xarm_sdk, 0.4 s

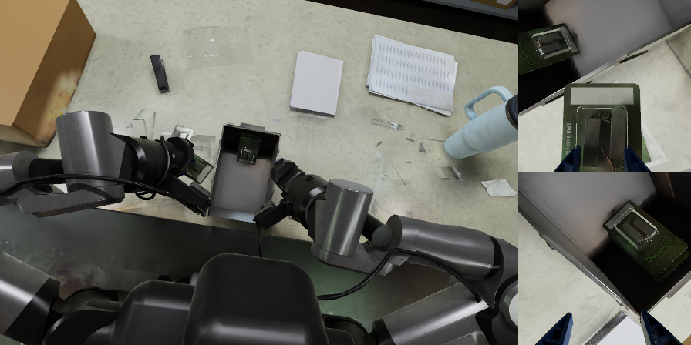R 356 -85 167, 48 23 -85, 47 75 47, 46. L 324 133 190, 31 -31 -90, -78 46 -43, 28. Camera 144 16 846, 28 -6 -96, 15 -98 11
right.set_servo_cartesian([355.6, -84.6, 166.8, 151.2, 14.7, 140.0])
right.set_gripper_position(389)
left.set_servo_cartesian([324.1, 132.5, 189.8, -154.5, -5.7, -123.0])
left.set_gripper_position(232)

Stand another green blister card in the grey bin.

right.set_servo_cartesian([324.4, -156.0, 140.9, 153.7, -13.6, 118.4])
right.set_gripper_position(393)
left.set_servo_cartesian([356.6, 76.3, 195.1, -155.9, 16.6, -144.5])
left.set_gripper_position(196)
